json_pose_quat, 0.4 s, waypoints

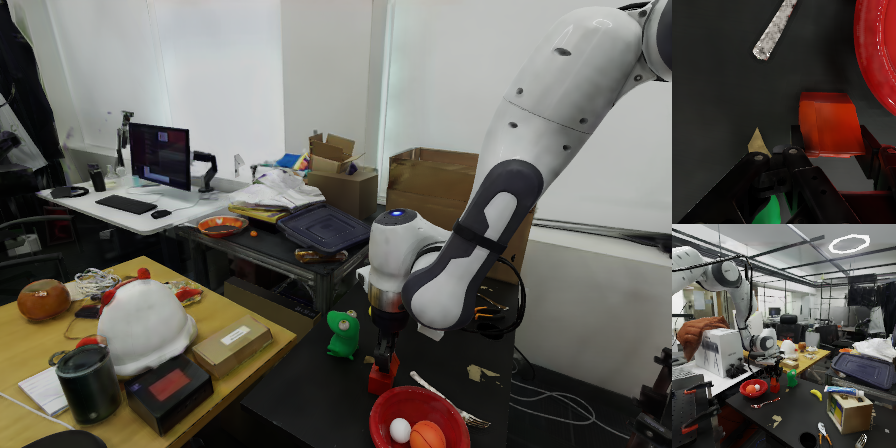R 586 147 84, 4 -11 -99, -47 87 -12, 41. Camera 252 594 610, 70 -61 -37, -65 -76 2
{"arm": {"position": [0.586, 0.147, 0.084], "rotation": [0.005, -0.244, 0.968, -0.060], "gripper": 0.041}}

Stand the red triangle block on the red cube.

{"arm": {"position": [0.593, 0.152, 0.076], "rotation": [0.012, -0.251, 0.966, -0.055], "gripper": 0.001}}
